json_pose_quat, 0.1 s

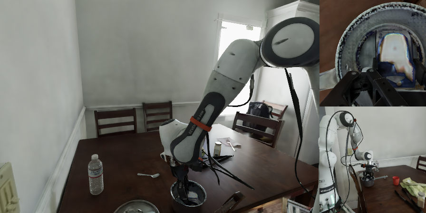R 431 33 63, -27 -13 -95, -44 90 0, 55. Camera 175 569 590, 60 -77 -22, -78 -62 3
{"arm": {"position": [0.431, 0.033, 0.063], "rotation": [0.146, 0.222, -0.964, 0.034], "gripper": 0.055}}

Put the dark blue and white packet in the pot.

{"arm": {"position": [0.429, 0.031, 0.063], "rotation": [0.147, 0.219, -0.964, 0.035], "gripper": 0.016}}
